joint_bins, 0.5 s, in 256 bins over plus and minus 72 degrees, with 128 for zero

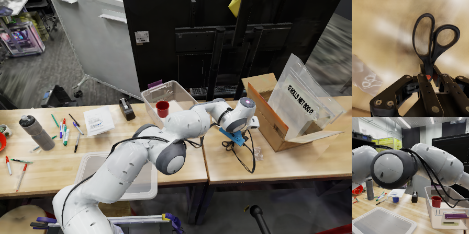R joints -49 57 -13 -60 16 124 -12, 445 -673 40, 8 -8 -99, 78 62 1, 18. Camera -181 -277 976, 66 -5 -75, -7 -100 1

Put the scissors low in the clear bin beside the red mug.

128 128 128 128 128 128 128 1
